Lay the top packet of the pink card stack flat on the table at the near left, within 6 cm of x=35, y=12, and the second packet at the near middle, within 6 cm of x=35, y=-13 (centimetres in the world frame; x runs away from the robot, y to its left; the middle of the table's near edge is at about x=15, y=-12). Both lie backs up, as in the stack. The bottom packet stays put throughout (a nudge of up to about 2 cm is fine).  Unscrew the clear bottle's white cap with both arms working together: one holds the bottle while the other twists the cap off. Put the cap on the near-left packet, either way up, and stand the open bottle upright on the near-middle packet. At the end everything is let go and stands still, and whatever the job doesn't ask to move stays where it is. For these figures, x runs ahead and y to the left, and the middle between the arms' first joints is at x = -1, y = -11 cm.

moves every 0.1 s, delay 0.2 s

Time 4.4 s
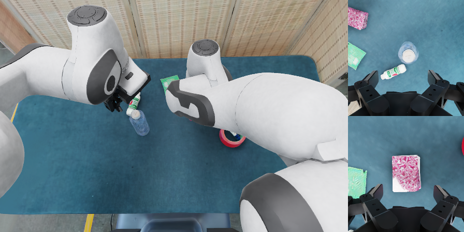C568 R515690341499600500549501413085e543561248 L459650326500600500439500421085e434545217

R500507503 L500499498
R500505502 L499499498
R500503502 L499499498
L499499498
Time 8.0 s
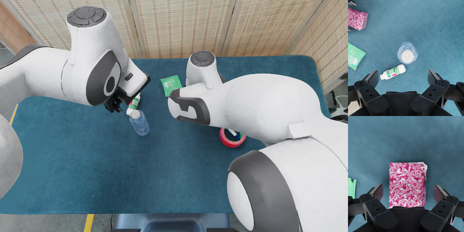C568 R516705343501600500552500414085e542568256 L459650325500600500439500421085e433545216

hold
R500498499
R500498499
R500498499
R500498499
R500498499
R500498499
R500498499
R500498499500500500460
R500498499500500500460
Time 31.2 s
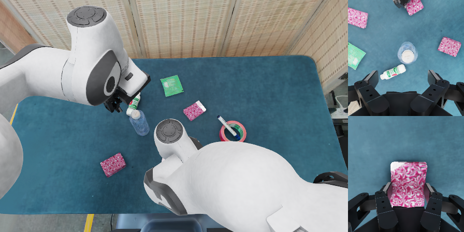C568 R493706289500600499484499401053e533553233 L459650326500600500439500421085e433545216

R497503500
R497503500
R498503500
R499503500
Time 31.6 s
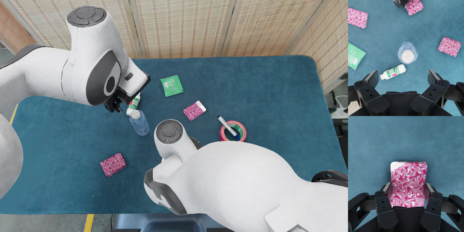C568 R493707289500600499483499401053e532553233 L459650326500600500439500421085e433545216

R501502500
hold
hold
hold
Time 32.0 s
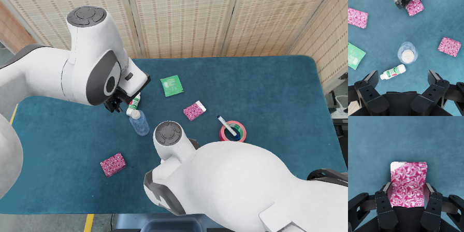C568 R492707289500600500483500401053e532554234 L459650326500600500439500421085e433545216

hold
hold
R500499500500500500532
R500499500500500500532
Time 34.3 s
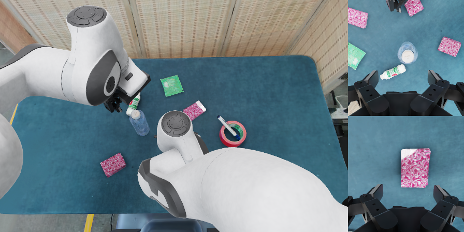C568 R488694294487599503480500402085e537549227 L459650326500600500439500421085e433545216

R493490517506502523500
R490489520507502524500
R487488524507502524500
R484488526507502525500
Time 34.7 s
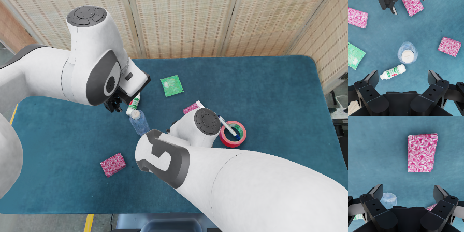C568 R487689298464593508477500403085e540548225 L459650326500600500439500421085e433545216

R482489528507502526500
R481490528508502526500
R482492527508502525500
R485496522506502519500
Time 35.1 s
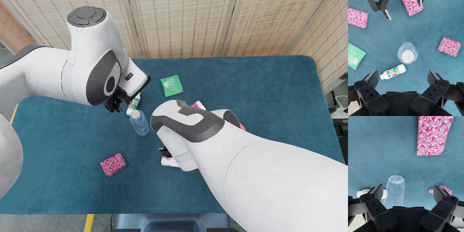C568 R484684304443581515475500403085e543548227 L459650326500600500439500421085e433545216

R487497520506502517500
R488497518506502515500
R488497517506502514500
R491497517506502513500
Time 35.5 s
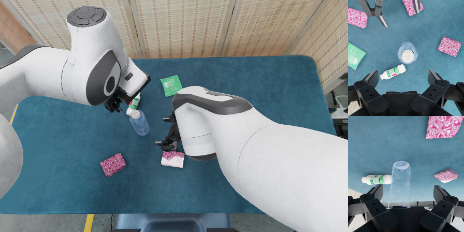C568 R481682309430569518473499404085e545549230 L459650326500600500439500421085e433545216

R493498515505502510500
R493499515505503510500
R493498515505503510500
R492498516505503511500
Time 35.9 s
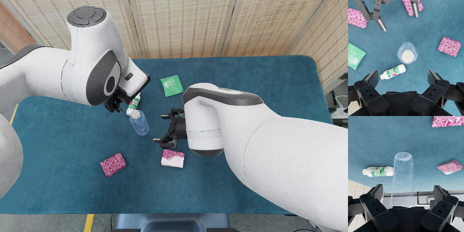C568 R479680312423560521473498404085e547550233 L459650326500600500439500421085e433545216

R494499515505503509500
R496501513505502506500
R497502511504502504500
R496502509503502503500
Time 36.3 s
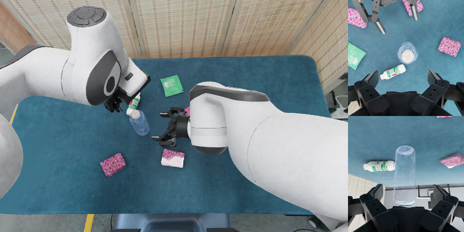C568 R478679313419554523472498404085e548551235 L459650326500600500439500421085e433545216

R496501509503502503500
R496501508503502503500
R497502507503501503500
R498502505502501502500
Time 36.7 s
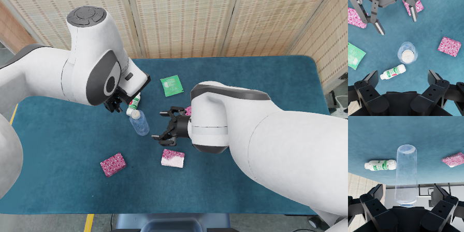C568 R477679314418553523471498404085e548552236 L459650326500600500439500421085e433545216

R499502503
R500501502
hold
R500498499
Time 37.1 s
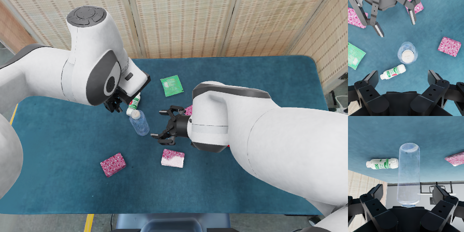C568 R477679316417550526470499405085e548553238 L459650326500600500439500421085e433545216

R500498499
R500498498
R500498498
R500498498
R500498498
R500498498
R500498498
R496501500 L501504498500500500475
R491504501 L501508496500500500475
R479512505 L503520490500500500477
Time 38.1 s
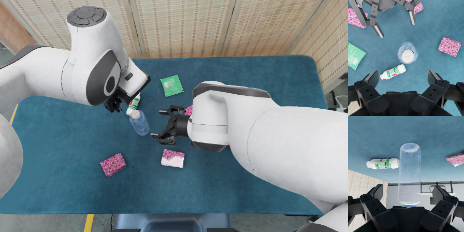C568 R476679316417550526470499405085e548553238 L459650326500600500439500421084e433545217

R470518508 L504529486500500500492
R470522509 L503529486
R470526511 L502529488
R475527511 L501525491
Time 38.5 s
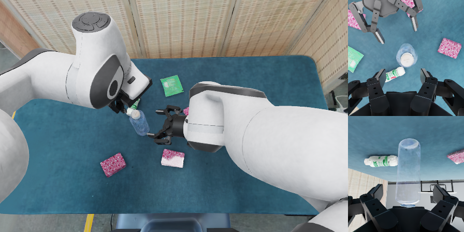C568 R472679316417548527470500405085e548554240 L460654324500600499438499421060e434545218

R479525512 L500521494
R482523511 L500517495
R485520510 L500515496
R487517508 L501512496
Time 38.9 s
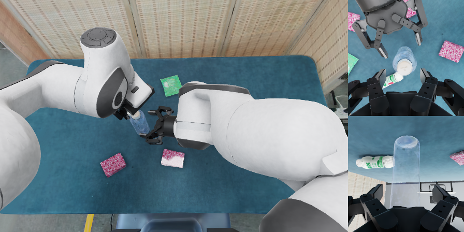C568 R465684318416548526470499405085e545558245 L460661322500600498438498421060e434546219

R489516507 L500511497
R489515507 L500510497
R489515507 L500511497
R490515506 L500511497
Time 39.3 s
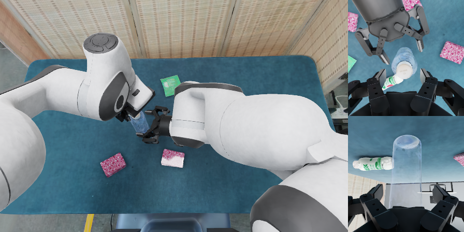C568 R461686319416548526470499405085e544560248 L461665322500600498438499421060e434546221

R492514505 L500509497
R495513504 L500506497
R497512504 L499504497
R498511504 L499502497
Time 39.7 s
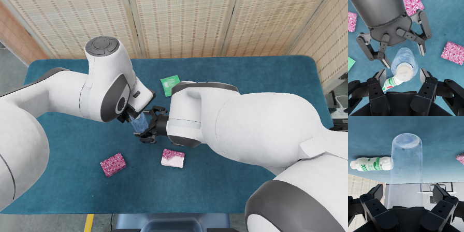C568 R459687320416548526470499405085e543562250 L461667322500600498439499421060e435546222

R498509504 L499502497
R498506503 L499502497
R499504502 L499502497
L499501497
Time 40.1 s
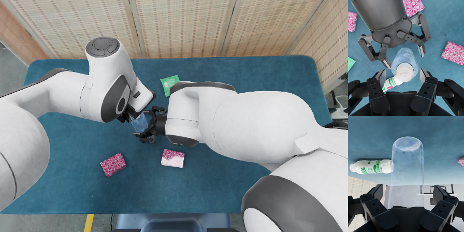C568 R459689320417550526470499405085e543563251 L461667322500600499439499421060e435546222

L499499497
R501498500 L499497498
R501498499 L499496498
R500497499 L499496499
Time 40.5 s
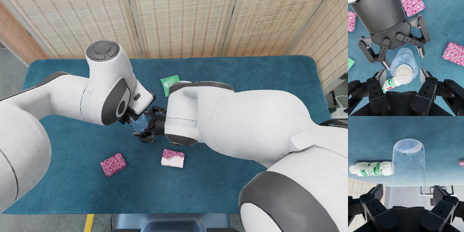C568 R458691321417550526470499405085e543564252 L461668321500600499439500421060e435546222

R500498499 L499496499
R500498499 L498496499
R501498499 L498497498
R501498499 L498499498
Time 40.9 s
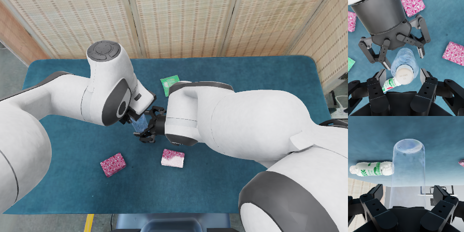C568 R458691321417550526470499405085e543564252 L461668321500600500439500421060e435546222

R501498499 L499500498
R501498499
R501498499
R501498499
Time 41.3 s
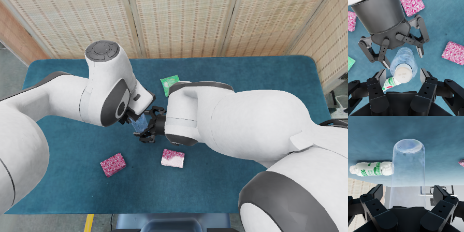C568 R458691321417550526470499405085e543564252 L461667321500600500439500421060e435546221

R501498499
R500498498
R500499498
R500500498
R501500498
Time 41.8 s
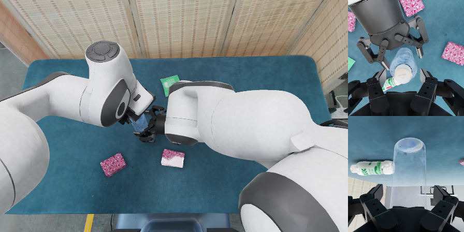C568 R458690321417550526470500405085e543564252 L461667321500600500439500421060e435546221

R501500498
hold
R500500499500500500460 L500500501499500500460
R500499500500500500460 L500500501499500500460
R500499500500500500460 L500500501500500500460
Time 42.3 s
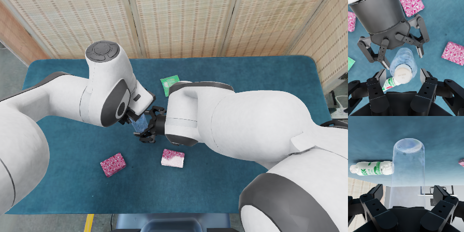C568 R458690321417550526470500405085e542564252 L461667321500600500439500421060e435546221

R500500500500500500460 L500500502500500500460
R500500500500500500460 L500500502500500500470
R499500500500500500460 L500500502500500500471
R499500500500500500460 L500500502500500500471
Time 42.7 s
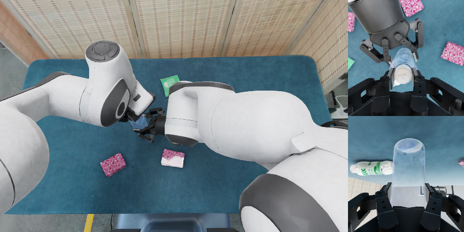C568 R459690321418550526470500405053e543563252 L460668321500600500439500421029e435546221

hold
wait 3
L501500502500476500490
L501500502500455500490
L501500501500458500490
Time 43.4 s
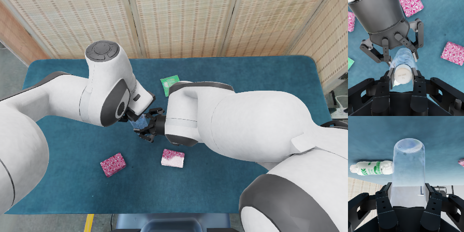C568 R458690321418550526470500405053e542563252 L460667321500600500440499420029e435546221

L501500501500449500490
L501500501500443500490
L501500501500453500490
L501500501500447500490
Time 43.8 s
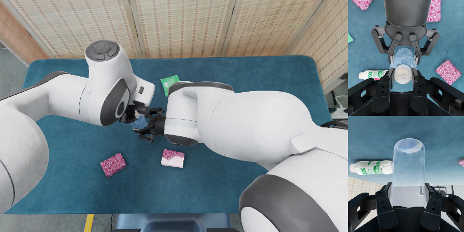C568 R458690321417550526470500405053e542563252 L460667321500600500484499401029e435546221

L501500501500442499490
L501500501500453499490
L501500501500447499490
L501500500500442499490
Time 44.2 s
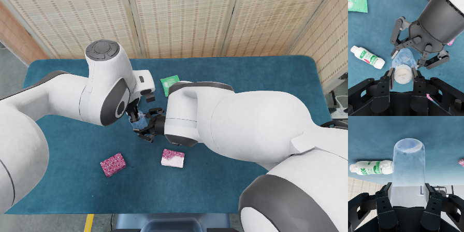C568 R458690321417550526470500405053e542563252 L460667321499600500539500408029e435546221

L501500500500452499490
L501500500500447499490
L500501499500441499490
L500502499500452499490
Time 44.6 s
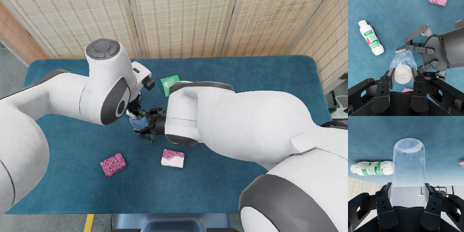C568 R459690321418550526470500405053e542563252 L461666321499600500580500440029e435546221

L500503499500447499490
L501503499500442499490
L501503499500452499490
L501501499500471499490
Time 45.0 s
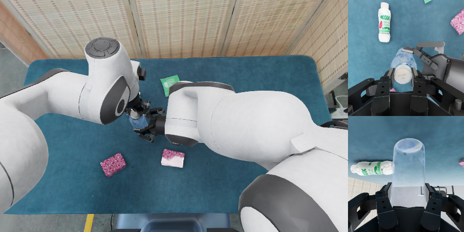C568 R459690321418550526470500405053e542563252 L460666321499600500600501492029e435546221

L501498499500487499490
L501496499500494499490
L501494499500497499490
L502494499
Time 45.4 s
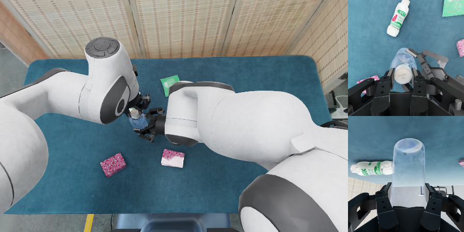C568 R459690321418550526470500405053e542563252 L460666321499600499597501523029e435546221

L502494499
L503495499
L503495499
L503495499
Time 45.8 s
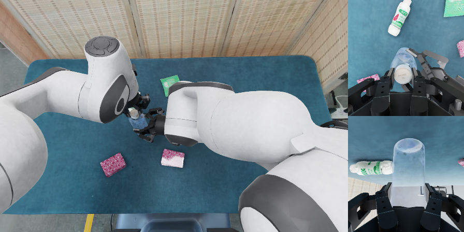C568 R458690321418550526470500405053e542563252 L460666321499600499597501524029e435546221

L503495499
L502496499
L502496499
L502498499
L502500499
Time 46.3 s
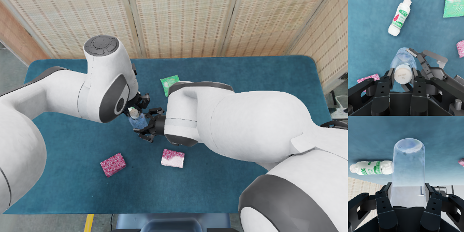C568 R458690321418550526470500405053e542563252 L460665321499600499597501525029e435546220

L502502498
L501503498
R502501501 L501504498
R502501501 L500504498
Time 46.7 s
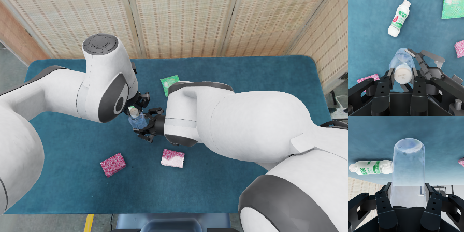C568 R458690320417550526470500405053e542563252 L460663322499600500597501525029e435546219

R502500501 L500504498
R502500501 L499504499
R502500501 L500504499
R502500501 L500503499
L501502500
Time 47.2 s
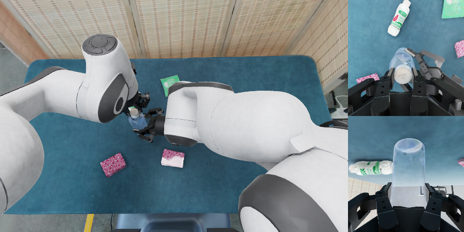C568 R458690320417550526470500405053e542564252 L460664321500600500597500525029e435546219

hold
hold
hold
hold
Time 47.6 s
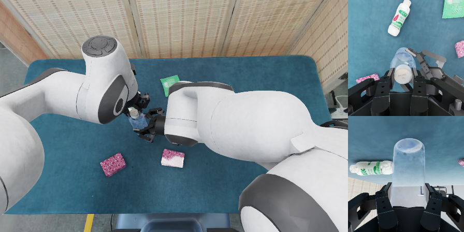C568 R458690321418550526470500405053e542564252 L460664321500600500597500525029e434545219

L501494500
L501488500
L495479491
L488471483
L478477472
L470487463
L463499457
L469502465
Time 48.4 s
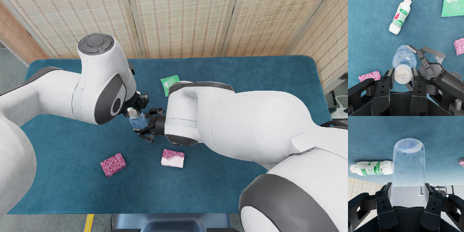C568 R458690321418550526470500405053e542564252 L459661318500600500597500525029e433544215

R500496500 L469505467
R500492500 L470506468
R500488500 L467509465
R500488500 L473504473
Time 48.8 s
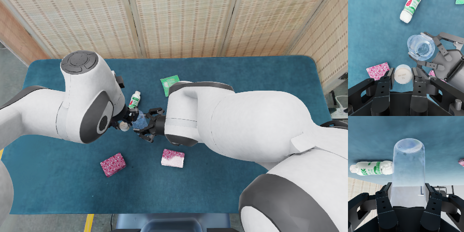C568 R458690321418550526470500405053e542563252 L452663308500600498597500525029e431543207

R503479496 L472507472
R506471492 L472509472
R509463487 L469514468
R517468475 L468521468
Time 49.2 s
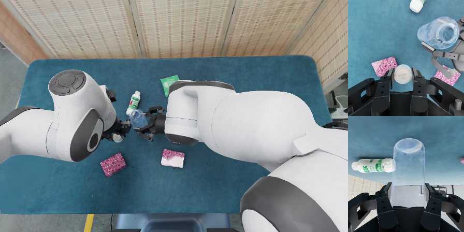C568 R459688322418550527470501405053e543562250 L446668299501600498597500525029e429542202

R525474465 L468526469
R531483457 L470528471
R535489454 L474533477
R536492454 L478536482502501501490
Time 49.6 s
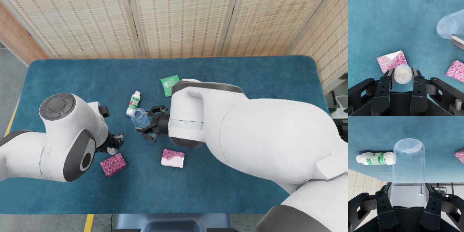C568 R463681318418550527470502405053e544557243 L440676290501600498597499526029e428542199

R535493455 L480540487
R535492456 L484544493
R535492457 L487547498
R534492460 L490546502
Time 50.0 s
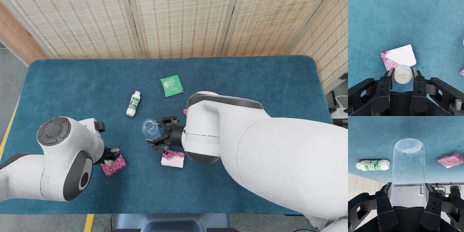C568 R474681307418551526469500405053e546551234 L436686283502600501596498526029e428542201

R525491469 L492536504
R521494474 L493528506
R517497478 L495519507
R515500480 L496513510
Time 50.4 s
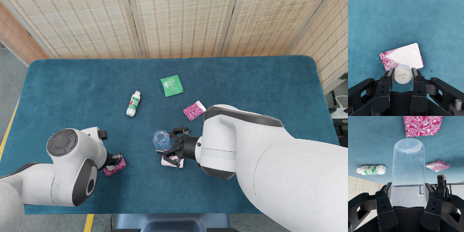C568 R483681297418551526469499405053e548548227 L434697281501600500597499526029e429544212

R514501482 L497509511
R513500485 L497508510
R511498487 L498508510
R508499491 L498507509
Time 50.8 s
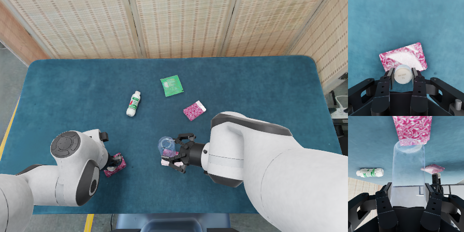C568 R487683292418551526469499405053e548547225 L433700281501600500597499526029e430545217

R505500493 L498506509
R503502495 L498506509
R502504496 L498505509
R502503497 L498505509
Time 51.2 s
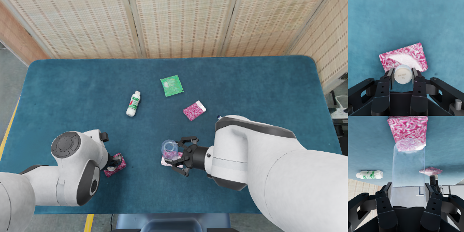C568 R490684290418551526470500405053e549547225 L433701281501600500597499526029e430545218

R501502498 L498504508
R500502499 L498504506
L499503503
hold
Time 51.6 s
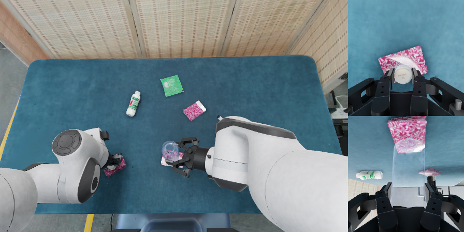C568 R490685290418551526470500405053e549547225 L433702282501600500597499525029e430546220

hold
L500498499
L500497499
L500497499
